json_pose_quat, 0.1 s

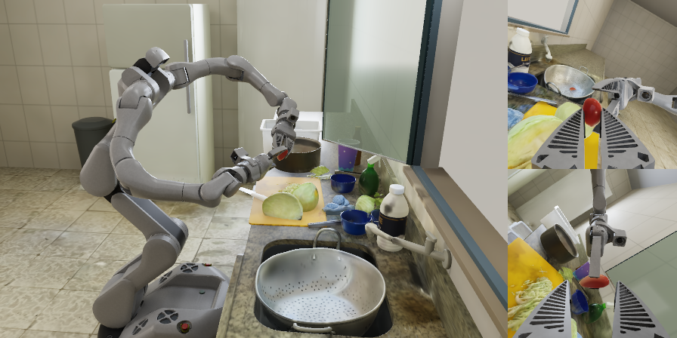R 520 -123 372, 46 89 -2, 47 -23 85, 79. L 533 -88 378, -1 -95 -32, -89 -14 44, 28. Camera 604 -1763 920, -10 93 -34, 99 11 0
{"right": {"position": [0.520, -0.123, 0.372], "rotation": [0.024, -0.353, -0.621, -0.700], "gripper": 0.079}, "left": {"position": [0.533, -0.088, 0.378], "rotation": [0.500, 0.694, -0.424, 0.296], "gripper": 0.028}}

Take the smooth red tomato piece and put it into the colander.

{"right": {"position": [0.524, -0.116, 0.371], "rotation": [0.024, -0.353, -0.621, -0.699], "gripper": 0.081}, "left": {"position": [0.530, -0.094, 0.375], "rotation": [0.503, 0.693, -0.425, 0.293]}}
